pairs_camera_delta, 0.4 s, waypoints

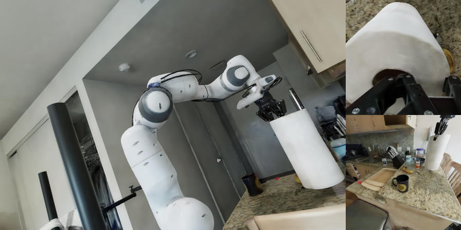R 462 38 843, 55 83 -10, -37 35 86, 38. Camera 347, -39 -90 20

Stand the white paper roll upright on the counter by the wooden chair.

position x=+1 y=-6 z=+3 rotation rx=+0.1 ry=+0.7 rz=-0.3 grip=-38
